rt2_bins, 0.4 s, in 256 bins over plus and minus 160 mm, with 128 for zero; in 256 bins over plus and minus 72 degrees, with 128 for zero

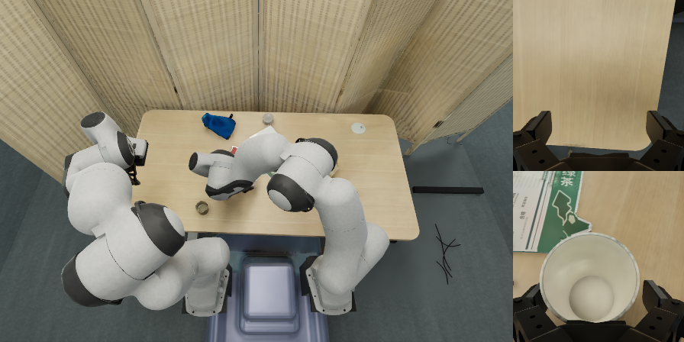R 402 72 68, 14 -61 -78, -97 -24 2, 82. L 348 495 258, 0 0 -100, -100 -1 0, 85. Camera -141 31 1173, 47 1 -88, -1 -100 -1

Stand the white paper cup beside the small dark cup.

0 128 128 128 128 128 128 58 128 128 128 128 128 128 0
